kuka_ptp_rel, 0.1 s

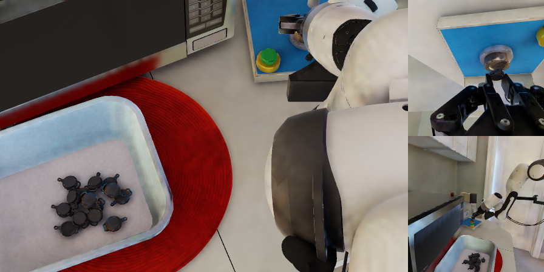R joints -18 68 -14 -83 -40 200 43, 754 -292 79, 65 -21 -73, 32 95 1, 22. Camera 162 90 954, 45 -14 -88, -31 -95 0

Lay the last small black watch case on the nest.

PTP_REL {A1 -0.35, A2 0.50, A3 0.41, A4 0.83, A5 -0.22, A6 -0.36, A7 -0.08}
GRIP(11.7)
